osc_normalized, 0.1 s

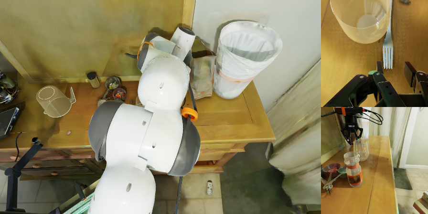R 473 449 76, -33 10 -94, 30 95 0, 37. Camera 167 -7 820, 30 43 -85, 81 -58 -1

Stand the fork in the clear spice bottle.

[-0.020, 0.008, -0.077, -0.009, -0.005, -0.010, 0.12]
